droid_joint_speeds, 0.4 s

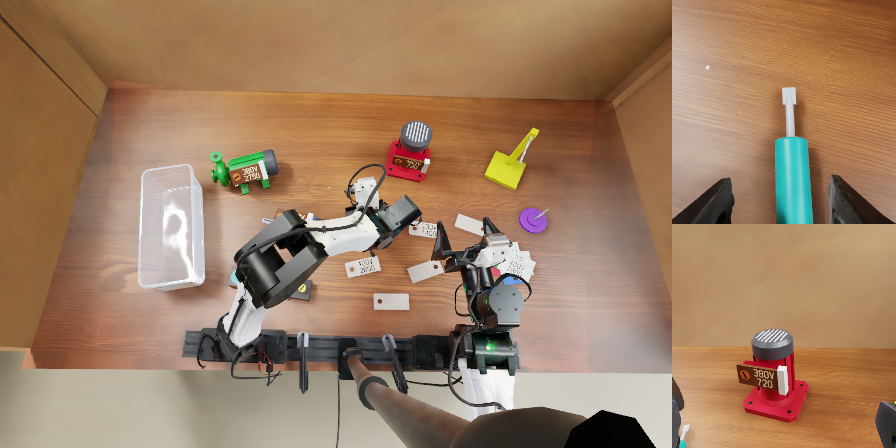R joints 0 1 2 1 -9 3, 242 -223 224, 99 15 3, 15 -99 -7, 95. L joints -53 118 71 -24 -41 -60, 346 -18 57, 67 20 -72, 27 -96 -1, 44. Camera -37 23 930, 36 2 -93, 4 -100 -1

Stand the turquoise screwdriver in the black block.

[0.00, 0.00, 0.00, 0.00, 0.00, 0.00, 0.00, 0.00, 0.05, -0.02, 0.07, 0.00, 0.00, 0.54]
